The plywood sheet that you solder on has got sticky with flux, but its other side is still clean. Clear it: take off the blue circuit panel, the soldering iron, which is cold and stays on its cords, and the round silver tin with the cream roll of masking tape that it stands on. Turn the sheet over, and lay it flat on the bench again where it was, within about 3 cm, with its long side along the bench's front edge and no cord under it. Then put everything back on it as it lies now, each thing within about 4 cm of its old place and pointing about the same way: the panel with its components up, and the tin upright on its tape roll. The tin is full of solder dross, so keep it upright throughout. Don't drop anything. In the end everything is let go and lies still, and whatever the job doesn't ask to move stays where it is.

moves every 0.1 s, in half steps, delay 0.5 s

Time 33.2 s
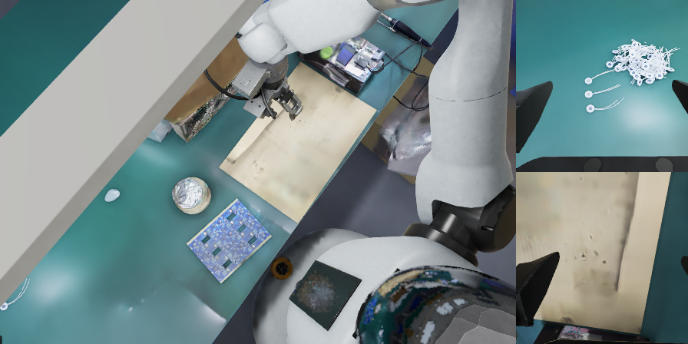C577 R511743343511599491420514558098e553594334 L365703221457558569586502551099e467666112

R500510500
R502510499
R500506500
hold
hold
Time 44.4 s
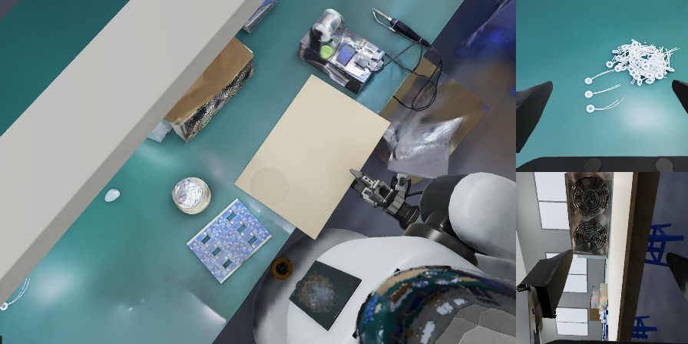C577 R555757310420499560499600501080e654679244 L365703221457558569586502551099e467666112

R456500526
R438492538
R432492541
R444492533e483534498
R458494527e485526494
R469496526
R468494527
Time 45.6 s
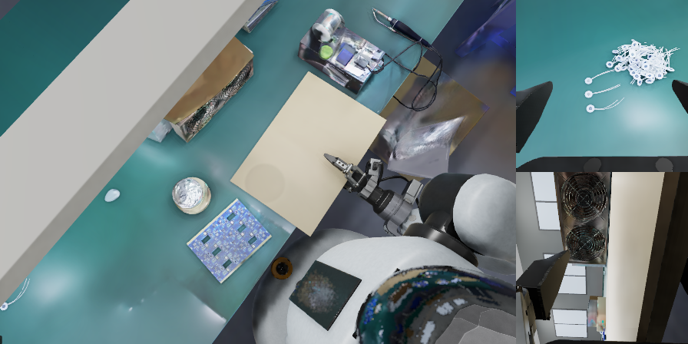C577 R538758321420500560500600500084e650690245 L365703221457558569586502551099e467666112

hold
hold
hold
hold
hold
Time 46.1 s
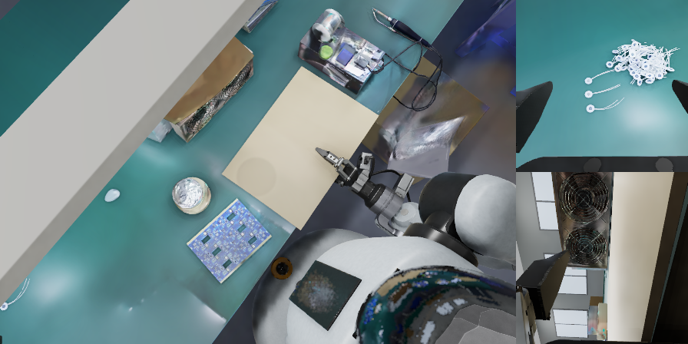C577 R534757324420499560499600500084e649693247 L365703221457558569586502551099e467666112

R521498485
R541498471
R573504444
R595506429
R591478438499496496500
R575444456504492492500
R545404494511486488500
R525390521516484484500
R513398554526476475495
R512422571530472464495
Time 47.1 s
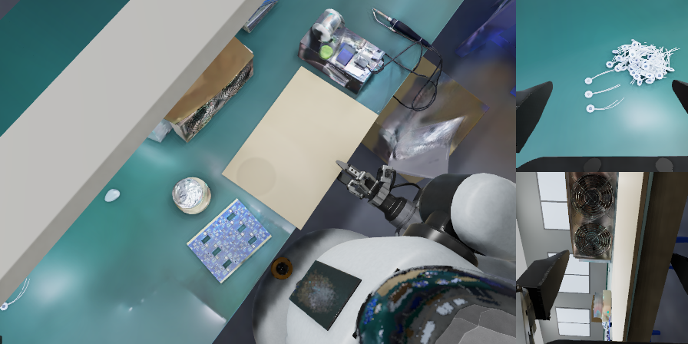C577 R548755314420498560498600501084e653682244 L365703221457558569586502551099e467666112

R513434585535470461492e514404567
R515436584533470462494e504408559
R520446587532472460492
R523454587534470459494
R531466597529472453493
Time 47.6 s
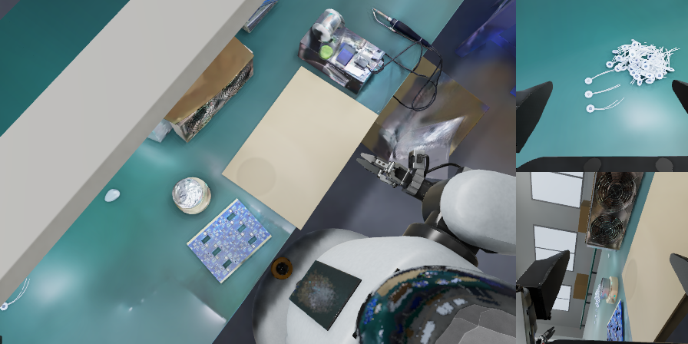C577 R558735318412505547514598515082e661655251 L365703221457558569586502551099e467666112

R541474609523478450495
R549482615522480448494
R553488617522478448500e479442572
R555492620522478448494e476448577
R555492620522480448500
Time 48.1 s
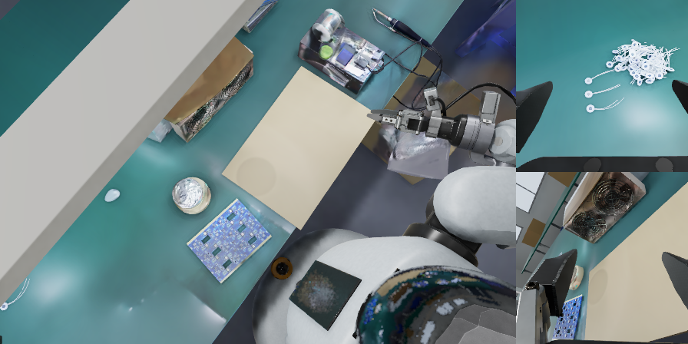C577 R562722339408526528537580547071e662634267 L365703221457558569586502551099e467666112

R555494620522482448494
R556498617522480448500
R555518610512482449495
R556534605503488448500
R555560595492492447500e436486623
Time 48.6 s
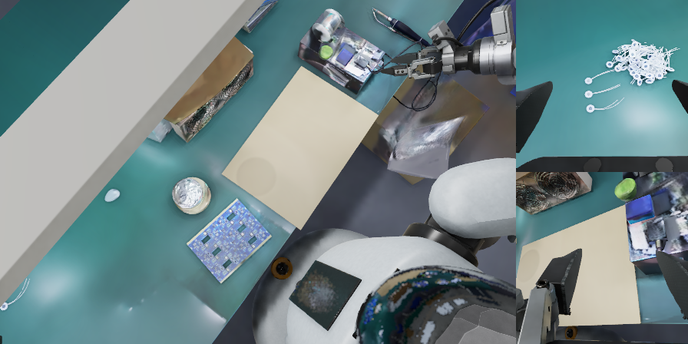C577 R573719367423561519555548569063e657620284 L365703221457558569586502551099e467666112

R556576589485496447500e422500638
R555588579482498447500
R553586576482498450500
R536562559488500463500e423528595
R529542544492500475500
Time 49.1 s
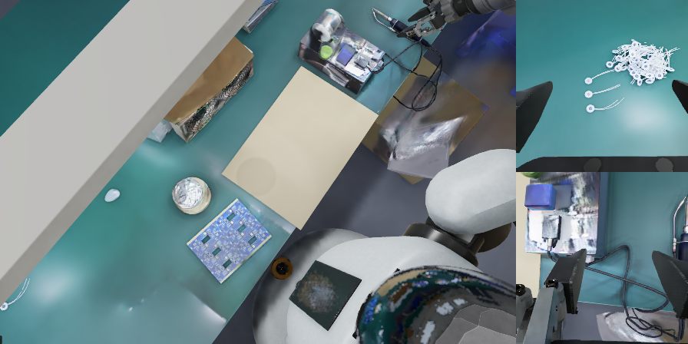C577 R587725393455588516557514581056e649617305 L365703221457558569586502551099e467666112

R520516525497500487500
R509508508e482496512
R505500503e493492504
R507498502
R504498502
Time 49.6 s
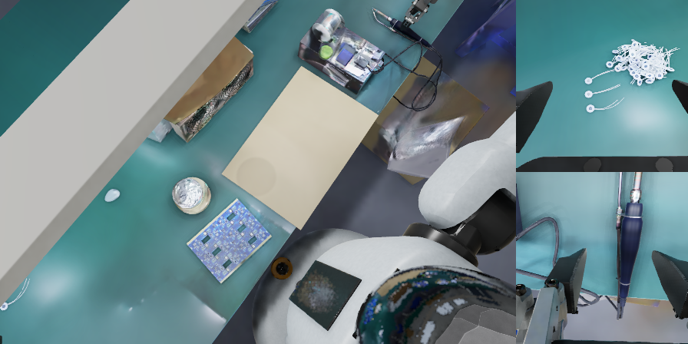C577 R598745409492600502558503582056e632623333 L365703221457558569586502551099e467666112

R504498502
R504498502
hold
hold
hold
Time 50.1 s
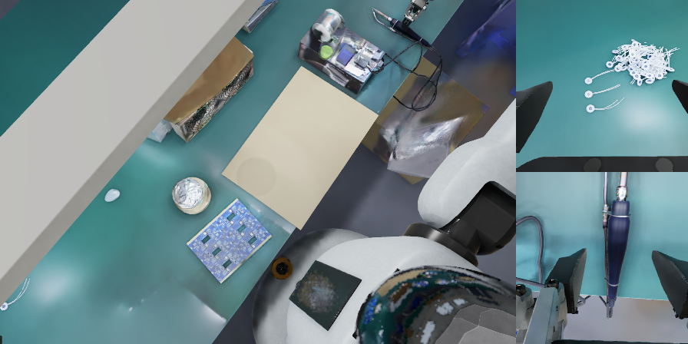C577 R599746411495600501558502581056e627623337 L365703221457558569586502551099e467666112

hold
R502518496
R506538492502498499500
R505552491
R500554490e481512518
R497542497e474504519
R504528499
R500512503500500500460
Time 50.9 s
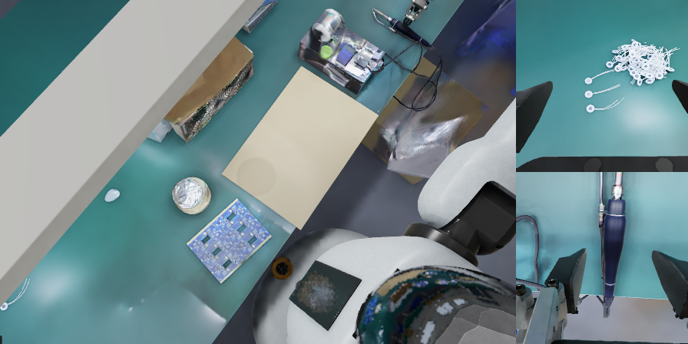C577 R600748411496600502558500582056e626623337 L365703221457558569586502551099e467666112

R498508501500500500460
R498504501500500500460e481488508
R499504498500500500472e482486507
R502504499500500500478
R500502497500500500478
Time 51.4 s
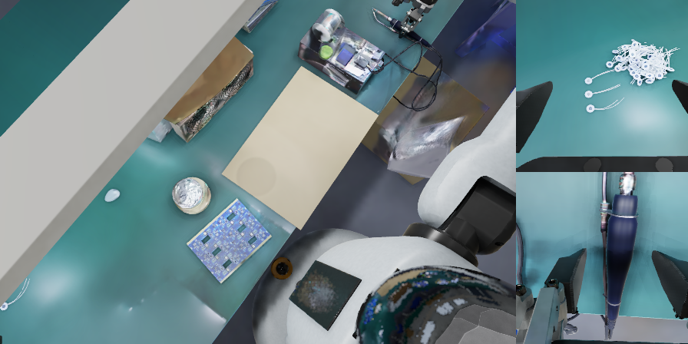C577 R600757410497600502557501582051e624626340 L365703221457558569586502551099e467666112

R500502497500500500478
hold
hold
hold
hold
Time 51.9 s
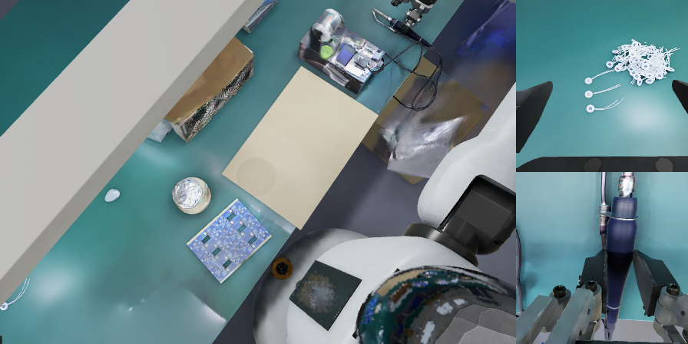C577 R600758410496600502557500582023e622625341 L365703221457558569586502551099e467666112

hold
R500478497
R499452498
R492426494503500503490
R483414486505502503490e460402474
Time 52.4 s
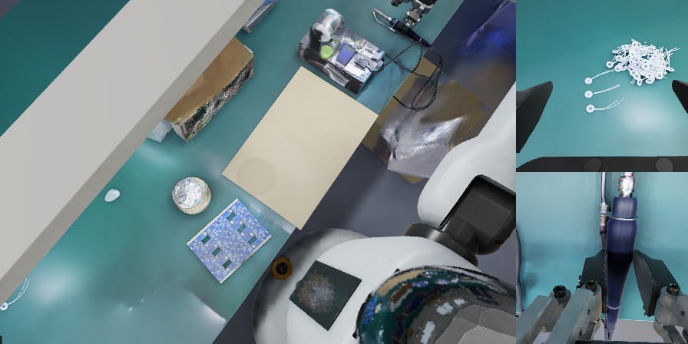C577 R600758410496600502558500582023e622624341 L365703221457558569586502551099e467666112

R470412452506504508490e460382452
R462410425508502509490
R448424400507502512490
R434432396509502514490
R424456389501492504490e468422433
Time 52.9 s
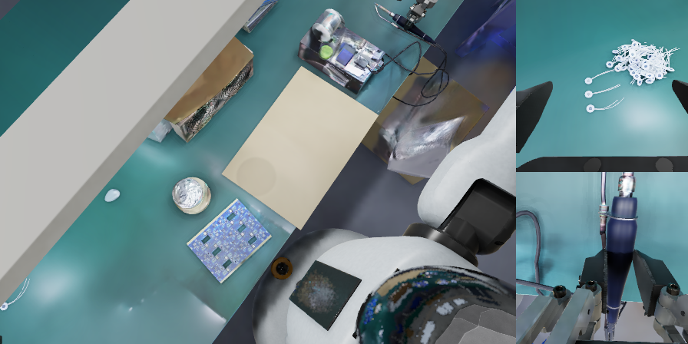C577 R599748408495600502558501581023e620615337 L365703221457558569586502551099e467666112

R417472390496482495490e441432458
R411490389495476491490
R408498392495478491490
R407504390492478491490e434466490
R405504394494476492490e417466494
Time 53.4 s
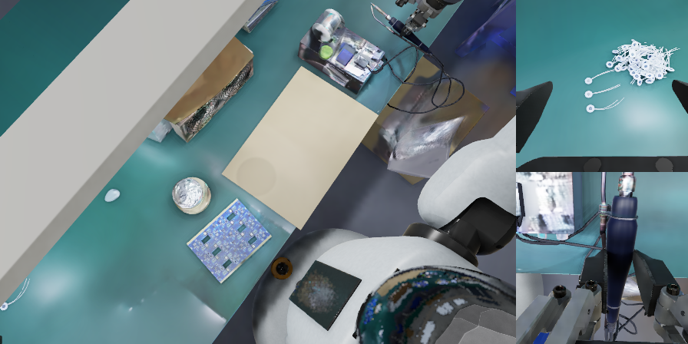C577 R587729389487599510560500580023e615591321 L365703221457558569586502551099e467666112

R410518401495472491490
R410534401495470491490
R420564416497466497490e421520552
R428588432498462501490e419542575
R455592452498468501490
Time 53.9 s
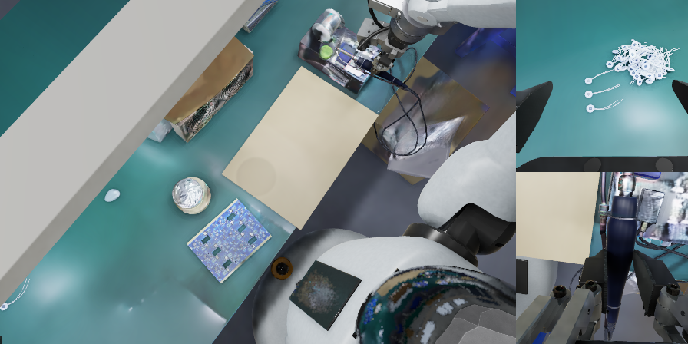C577 R566727362494600503546500589023e601580316 L365703221457558569586502551099e467666112

R461584465497474503490
R473566480498488501490
R478554489
R487534497
R493522501
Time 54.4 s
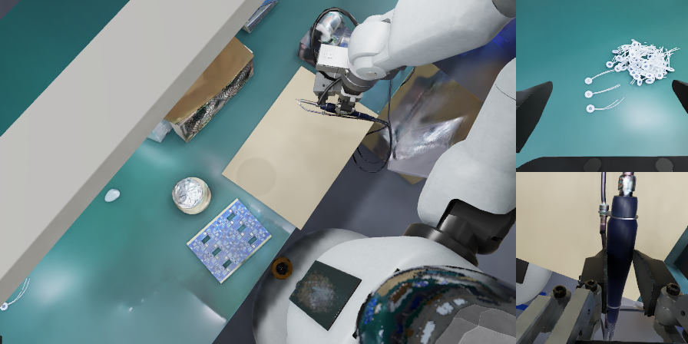C577 R547742343497600501520500598023e584583326 L365703221457558569586502551099e467666112

R492510506501498502530
R492504506501498502530
R492502506501500502526
R492498506501500502509
R492498506
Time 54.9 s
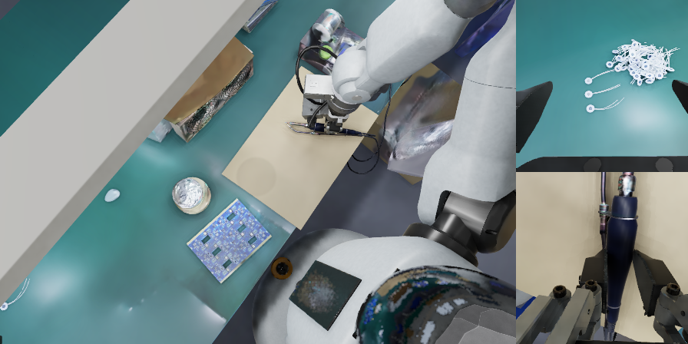C577 R544756338497600499512501599023e576595339 L365703221457558569586502551099e467666112

R495498504
R497498503
hold
hold
hold
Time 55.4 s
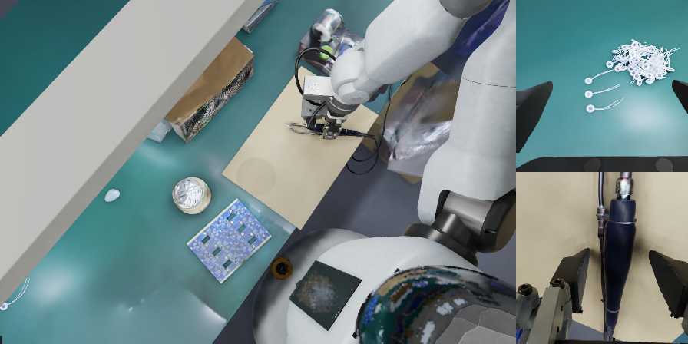C577 R543757338497600499511501599051e576596339 L365703221457558569586502551099e467666112

R497474500
R497446500
R465428480501484502507
R437426459501470502507
R407440442500456503513
R396458441498450504509
R388476437498444504515
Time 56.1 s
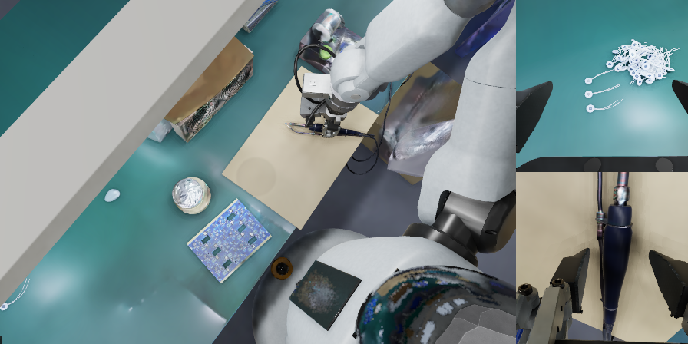C577 R542754338496600499511501599051e576593337 L365703221457558569586502551099e467666112

R385486439499442506511
R382492436497440505516
R381492438497440505511
R378494440497442505516
R378494437497442505511
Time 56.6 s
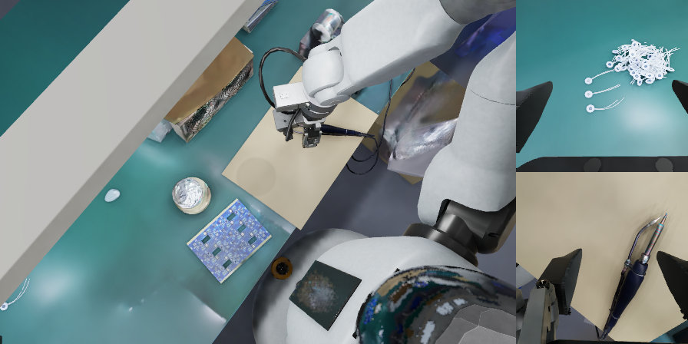C577 R523740327494600497479502598066e570584328 L365703221457558569586502551099e467666112

R376500442497444505514e425542507
R375504443497448505509e430556519
R376514444497460505505
R377520446497470505500
R407520463498480501500e442566514
